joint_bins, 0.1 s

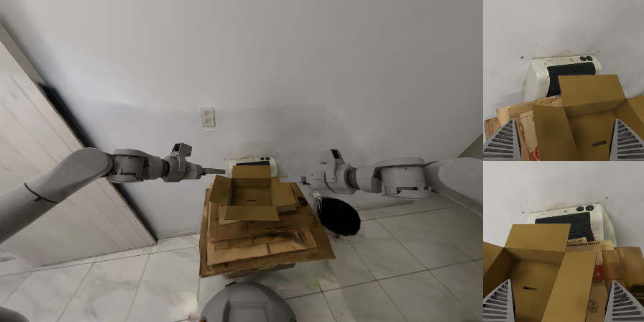R joints -71 -68 23 -137 114 -47 -37, 503 -197 1081, 67 35 -66, 25 -94 -24, 119. L joints 52 70 -4 -127 -108 46 25, 555 172 1082, 65 -45 -62, -33 -90 30, 119. Base. Camera 51 23 1504, 82 2 -58, 1 -100 -1

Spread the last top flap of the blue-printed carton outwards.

done
